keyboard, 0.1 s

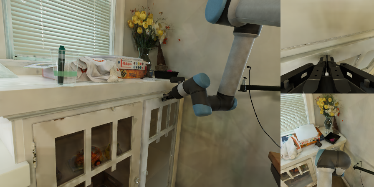R 160 191 933, -46 50 73, 84 0 54, 1. Camera 466, 1 17 98, 100 -6 0

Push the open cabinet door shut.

> d5 r2 s4 x1
